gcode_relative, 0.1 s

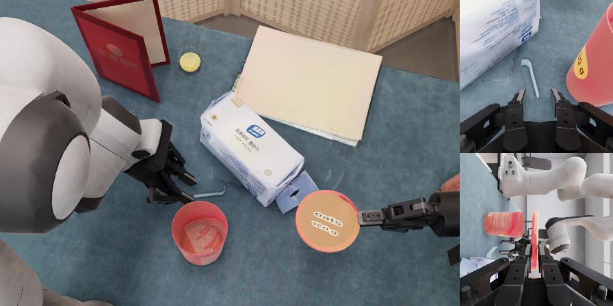R 285 -185 194, -27 96 -6, -1 6 100, 8. L 316 148 40, -6 -65 -76, -98 -11 16, 32. Camera 21 -9 1005, 37 9 -92, 22 -97 0

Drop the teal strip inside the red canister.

T1 G91 G1 X0.0 Y0.0 Z0.0 A0.0 B0.0 C0.0 S0.2
T2 G91 G1 X0.4 Y-7.5 Z-0.6 A-0.7 B0.3 C-0.3 S31.8
